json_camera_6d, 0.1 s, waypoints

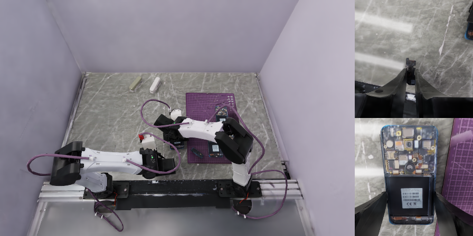R -5 100 1013, 3 1 100, 100 -9 -3, 71. L -126 189 888, -18 -20 96, 97 -17 15, 14. Camera 954, 3 -52 -85
{"right": {"position": [-0.005, 0.100, 1.013], "rotation": [-0.087, -0.996, 0.014, 0.996, -0.087, -0.033], "gripper": 0.071}, "left": {"position": [-0.126, 0.189, 0.888], "rotation": [-0.136, -0.964, -0.228, 0.974, -0.173, 0.147], "gripper": 0.014}}

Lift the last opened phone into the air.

{"right": {"position": [-0.015, 0.084, 1.018], "rotation": [0.004, -0.998, -0.063, 1.000, 0.004, 0.010], "gripper": 0.030}, "left": {"position": [-0.127, 0.189, 0.888], "rotation": [-0.139, -0.963, -0.231, 0.974, -0.175, 0.144], "gripper": 0.000}}
